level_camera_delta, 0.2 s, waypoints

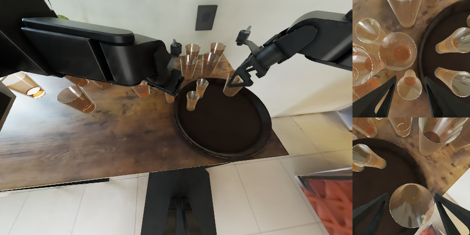R 229 249 322, -32 91 27, 65 0 76, 98. L -23 267 279, 22 91 35, 86 -1 -51, 62. Base. Camera 327, 0 86 50, 100 0 0

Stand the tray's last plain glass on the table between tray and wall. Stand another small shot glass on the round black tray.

R500500500500500500461 L499501500500500500460
